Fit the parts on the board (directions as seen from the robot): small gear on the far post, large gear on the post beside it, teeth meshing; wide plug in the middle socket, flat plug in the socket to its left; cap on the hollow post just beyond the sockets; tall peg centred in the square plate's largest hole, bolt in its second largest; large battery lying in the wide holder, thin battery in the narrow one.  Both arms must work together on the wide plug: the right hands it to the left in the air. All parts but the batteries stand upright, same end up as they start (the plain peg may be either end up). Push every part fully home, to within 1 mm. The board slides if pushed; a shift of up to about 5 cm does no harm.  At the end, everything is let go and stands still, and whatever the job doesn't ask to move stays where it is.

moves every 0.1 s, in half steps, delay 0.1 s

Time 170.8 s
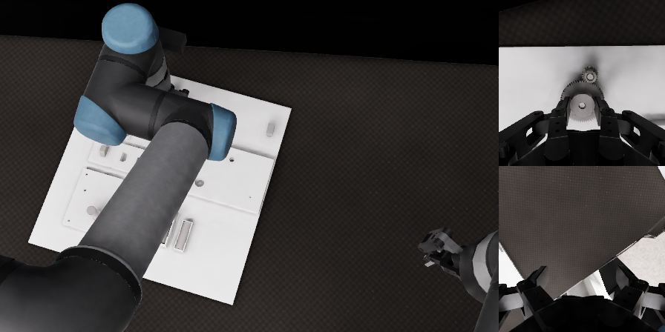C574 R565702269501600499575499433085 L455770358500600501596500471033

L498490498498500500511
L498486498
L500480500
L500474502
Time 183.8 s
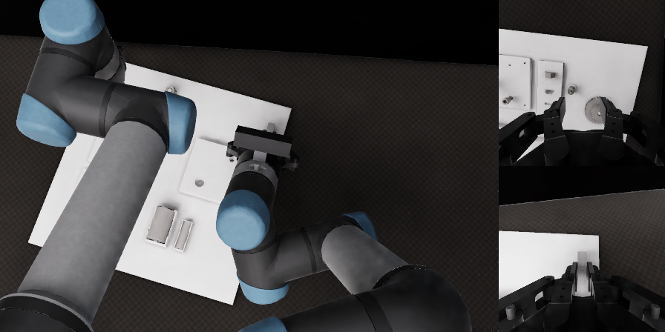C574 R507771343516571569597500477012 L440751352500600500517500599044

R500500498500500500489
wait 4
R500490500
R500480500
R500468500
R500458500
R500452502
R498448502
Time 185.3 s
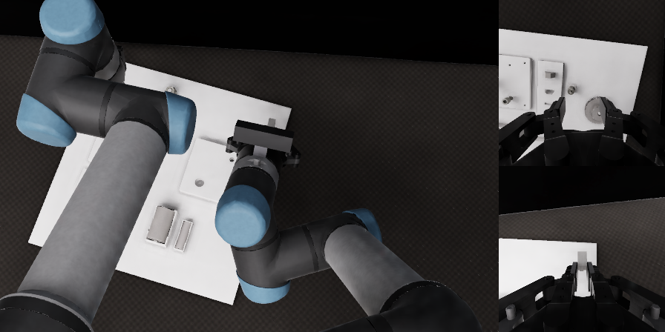C574 R507763343516571568597500477012 L440751352500600500517500599044

R500446502
R498446502
R498446502
R498446502
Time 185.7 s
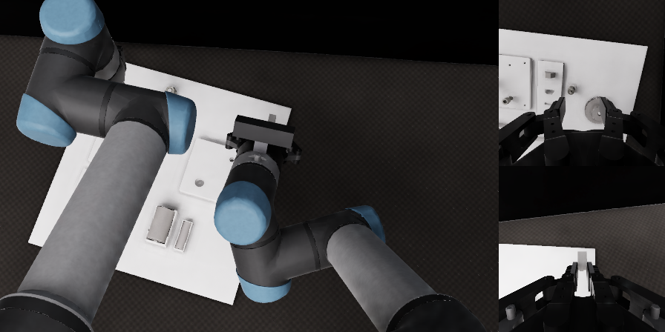C574 R507758343516571568597500477012 L440751352500600500517500599044

R498456504
R498466504
R498474504
R498480504
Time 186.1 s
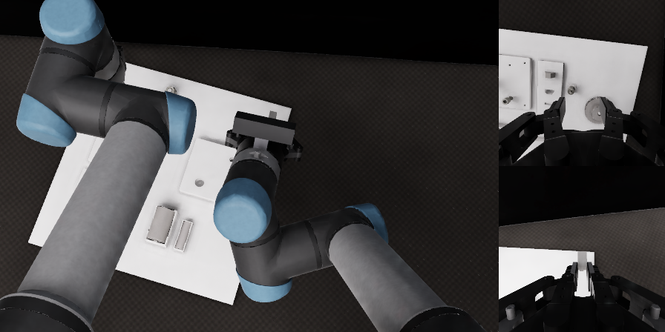C574 R507754342516572568597500477012 L440751352500600500517500599044

R499484506
R499486506
R499488506
R498490504
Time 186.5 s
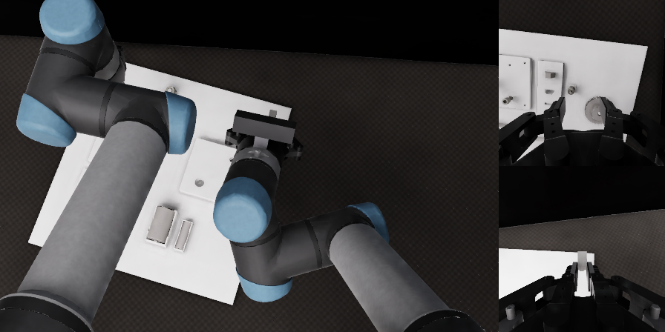C574 R507753343516571568597500477012 L440751352500600500517500599044

R498494502
hold
hold
hold
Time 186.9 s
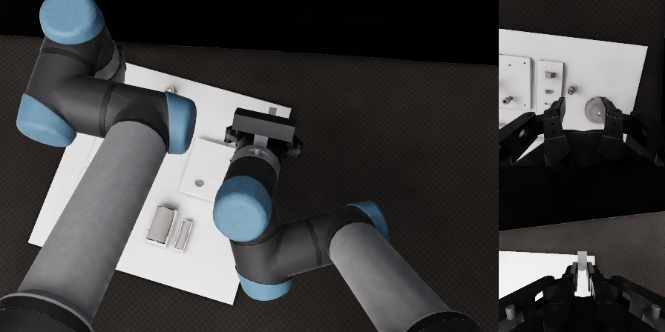C574 R507752343516571569597500477012 L440751352500600500517500599044

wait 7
R500504500498498498490
R498508500496494496490
R496514500491488495490
R492522503487478493490
R489528505481468492490
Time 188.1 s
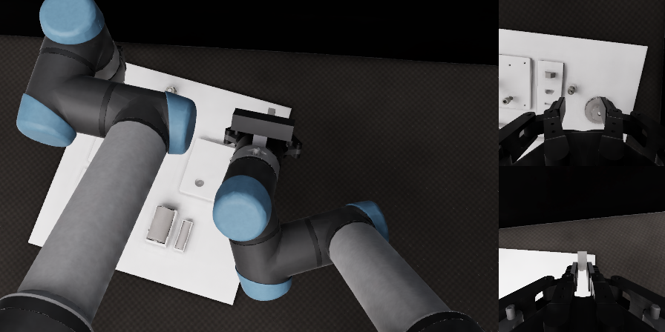C574 R507753343515572568598498480012 L440751352500600500517500599044

R485534506477458491490
R480538504473448489490
R476540503471440489490
R474540501471432489490
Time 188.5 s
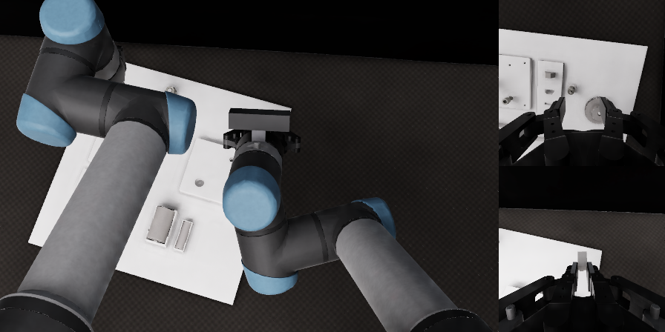C574 R504757343506578562600493499012 L440751352500600500517500599044

R470536497471426491490
R469532495471420495490
R467526492474416499490
R464520488478414503490
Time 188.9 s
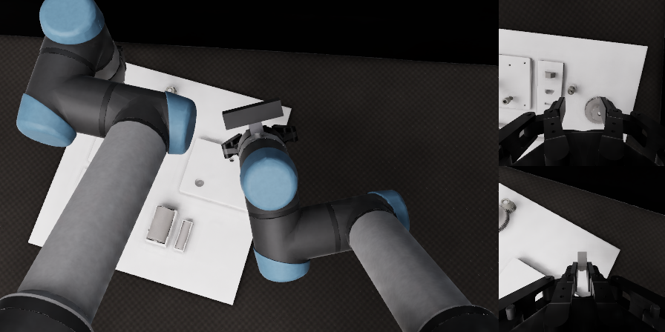C574 R500763342489587549593492535012 L440751352500600500517500599044

R464512486483412508490
R464502484487412512490
R466492484492412517490
R468482486496414521490
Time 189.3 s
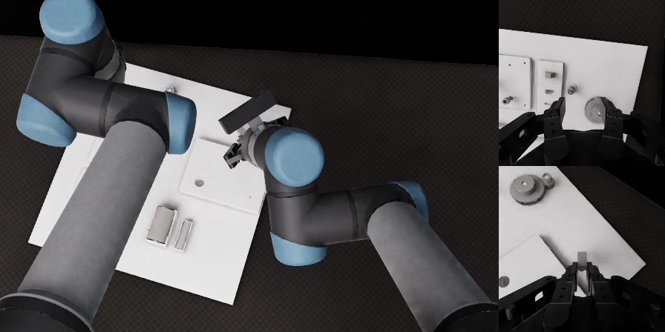C574 R496765340472589536577498564012 L440751352500600500517500599044

R470474485501418524490
R473466489507424527490
R475460491511430529490
R477454495514436531490
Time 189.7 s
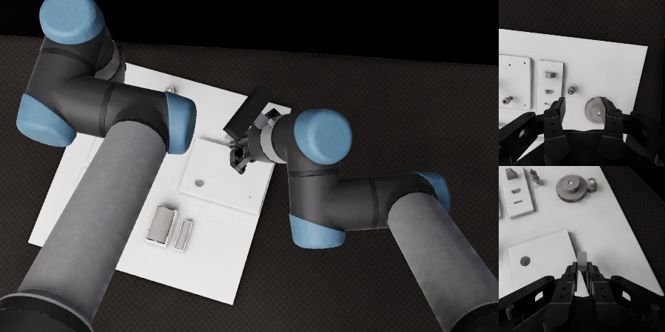C574 R492763338453585523551505586012 L440751352500600500517500599044

R481450496516444530490
R486450500518450530490
R490450501517458528490
R492454503517466524490
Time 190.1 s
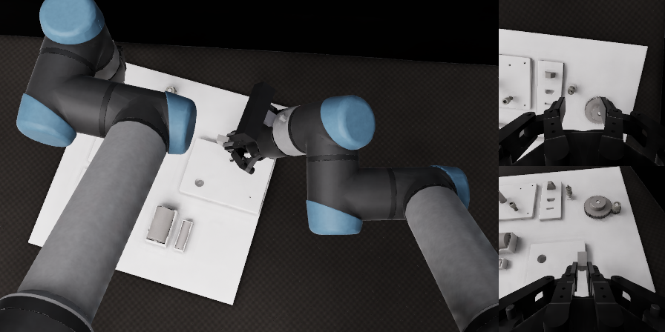C574 R490759337439578515529505596012 L440751352500600500517500599044

R496460504514474520490
R499468506512482515490
R501476506509490509490
R501482506507494505490
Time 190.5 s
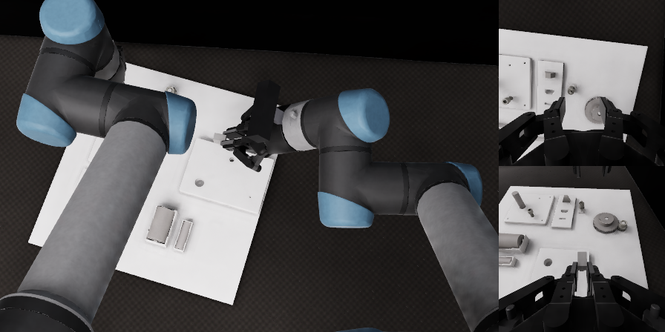C574 R489755337431572512519502598012 L440751352500600500517500599044

R503488506
R503490506
R502490504
R502492504
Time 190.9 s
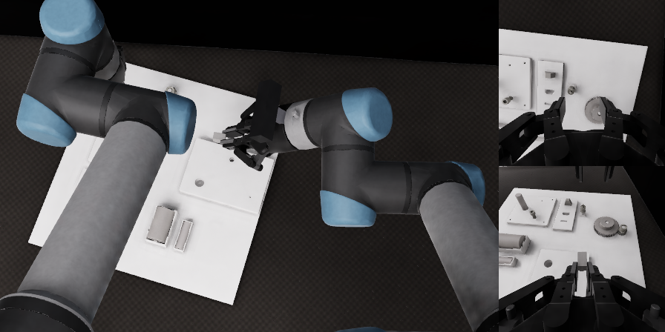C574 R489754337430571512517501598012 L440751352500600500517500599044

R502494504
R500496502
hold
hold
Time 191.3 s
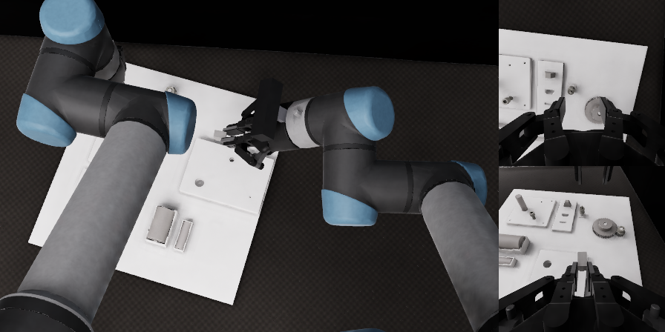C574 R489753337430571512517500598012 L440751352500600500517500599044

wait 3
L528496497
L595484483
L681470459
L750458431
L714464437
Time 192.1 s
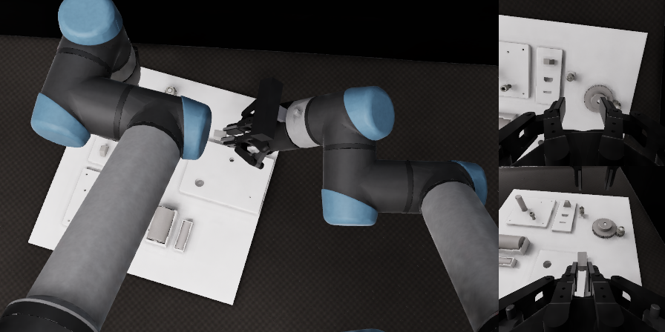C574 R489753338430571512518500598012 L454749349500600500517500599044

L719464422
L677472427
L626480443
L580486461
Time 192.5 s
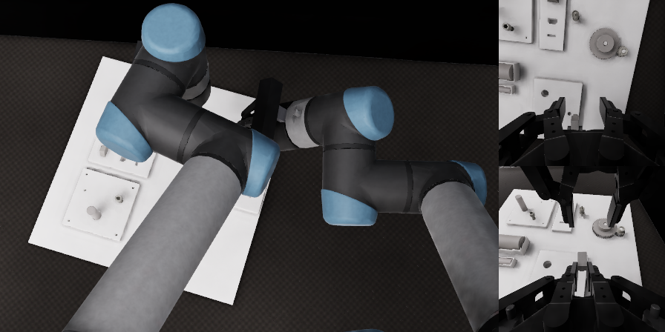C574 R489753337430571512518500598012 L479745341500600500517500599044

L542492477
L519496488
L507498493
L504498496
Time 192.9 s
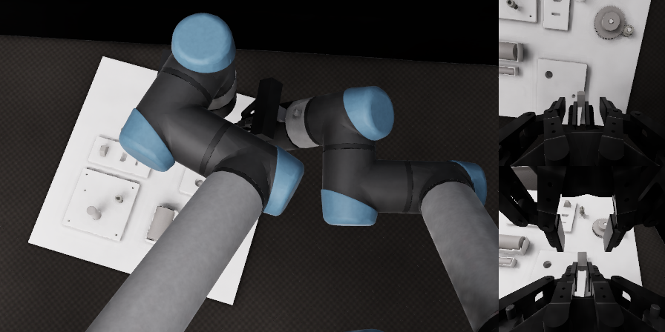C574 R489753337430571512518500598012 L484744339500600500517500599044

hold
hold
hold
hold
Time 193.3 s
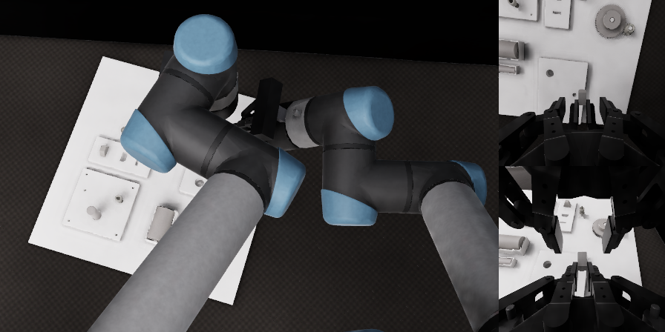C574 R489753337430571512518500598012 L485744338500600500517500599044

hold
L494506503502500500483
L490512503502500500483
L490512503502500500483
L488514503
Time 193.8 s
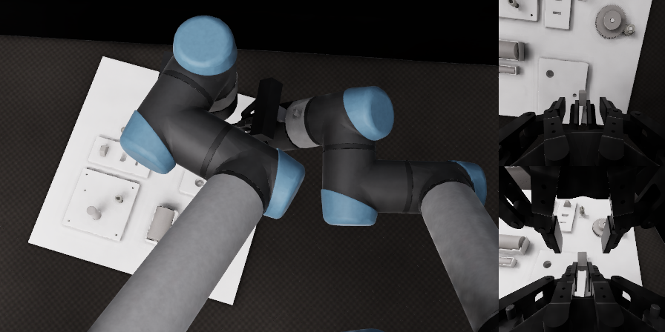C574 R489753337430571512518500598012 L484745338500600501517499599032

L486516504500500498495
L488516503
L490518503
L494520503
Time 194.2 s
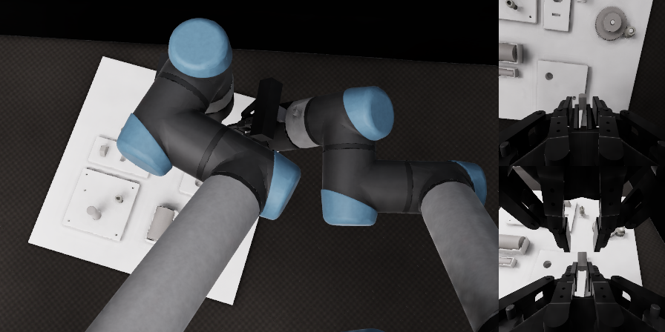C574 R489753337430571512518500598012 L483746338500600501517499599027

L496520502
L496520502
L498520502
L498520500
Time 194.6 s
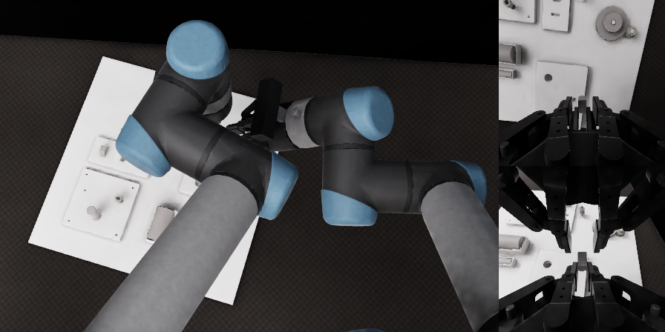C574 R489754337430571512518500598012 L483747338501600501517499599027

L498518500
L498518500
L498516500
L498516502
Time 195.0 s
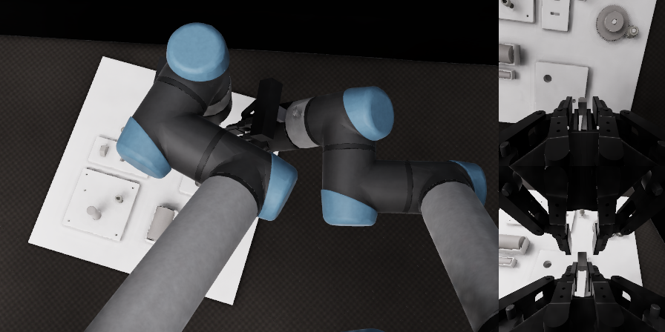C574 R489754337430571512518500598012 L482749338501600501517499599027

L498516502
L498516502
L498516502
L498514500
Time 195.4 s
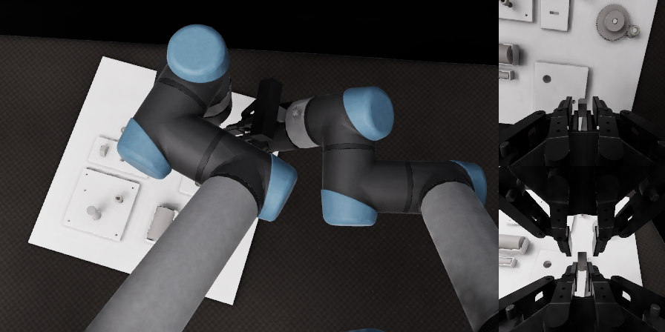C574 R489754337430571512518500598012 L482750338501600501517499599027

L498514500500500500494
L498514500500500500494
L498514500500500500494
L498514502
